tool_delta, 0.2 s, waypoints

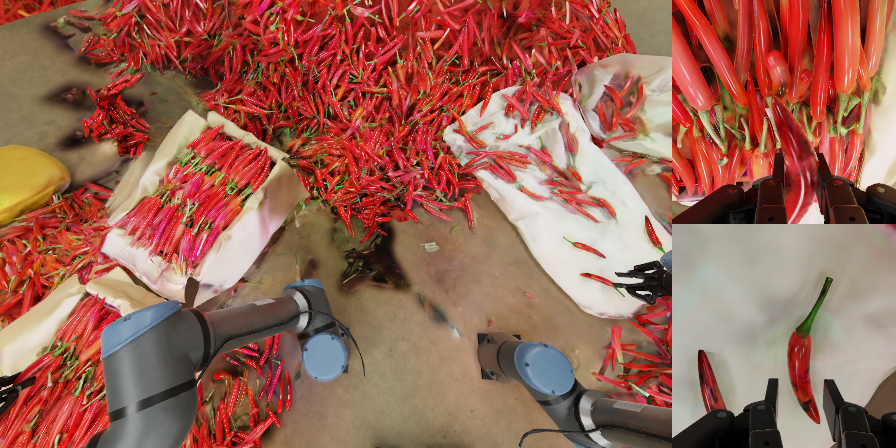R 895 937 114, -34 92 20, -50 0 -86, 32. L -700 713 -131, 21 91 36, -86 0 51, 21. Camera 1024, -1 95 31, 100 1 0

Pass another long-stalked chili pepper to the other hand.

R502501505500500500501 L501502502500500500499
